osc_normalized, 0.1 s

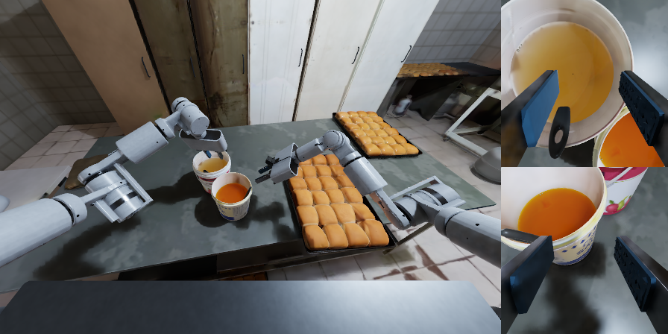R 549 -44 208, 16 68 -72, 96 -27 -5, 49. L 650 159 232, 37 -12 -92, -20 -98 5, 50. Base. Camera 60 0 752, 71 0 -71, 0 -100 0

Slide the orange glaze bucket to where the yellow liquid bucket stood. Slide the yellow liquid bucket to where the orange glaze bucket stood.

[0.000, 0.000, 0.000, 0.003, 0.003, -0.003, -0.06, 0.000, 0.000, 0.000, 0.000, 0.000, 0.000, -0.06, 0.009, 0.001, 0.005]
